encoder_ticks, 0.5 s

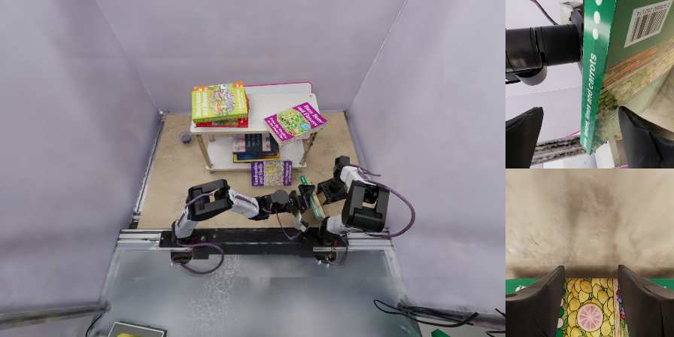R joints -15 82 39 -46 3 57, 186 -332 21, -1 -5 -100, -95 -30 3, 53. L joints -77 119 61 47 0 88, 164 -239 130, 22 -95 -21, -10 19 -98, 77. Camera -176 -3 952, 49 1 -87, 0 -100 -1
1883,2975,2493,1519,2080,2702,53,1172,3403,2738,2585,2051,3046,77

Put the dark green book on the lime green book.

1883,2974,2493,1519,2080,2702,53,1172,3413,2732,2578,2050,3046,77
